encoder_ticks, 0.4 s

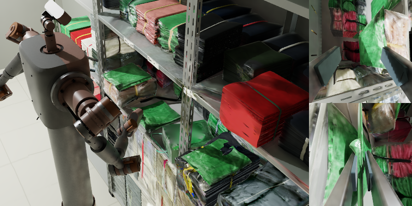R joints 118 -101 -145 -57 -27 16 -28, 478 146 51, 73 60 -33, 40 2 91, 9. L joints -49 -70 56 -122 84 -47 -30, 369 489 251, 84 -43 -33, -34 4 -94, 60. Camera -386 -1361 1378, 44 69 -58, 84 -54 0
3395,902,396,1405,1738,2233,1726,9,1486,1250,2682,658,3004,1515,1708,60

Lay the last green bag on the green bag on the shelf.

3394,901,397,1412,1738,2229,1727,26,1486,1250,2682,658,3004,1515,1708,60
